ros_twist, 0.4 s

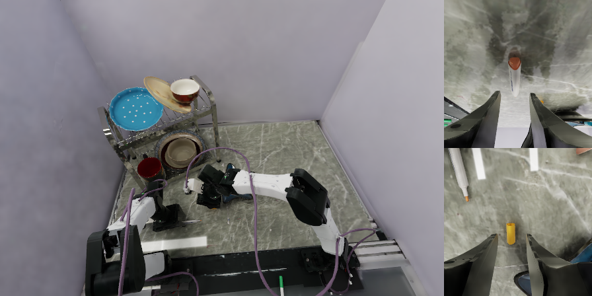R 244 135 57, 6 54 -84, 100 -8 2, 37. L 181 254 35, 2 -20 -98, 100 6 0, 37. Camera -97 78 850, 63 -2 -78, -7 -100 -3

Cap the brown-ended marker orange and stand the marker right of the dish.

right_twist: {linear: {x: -0.007, y: -0.012, z: -0.040}, angular: {x: -0.06, y: 0.04, z: 0.00}}
right_gripper: {position: 0.038}
left_twist: {linear: {x: -0.021, y: -0.002, z: -0.034}, angular: {x: -0.02, y: 0.09, z: 0.00}}
left_gripper: {position: 0.036}
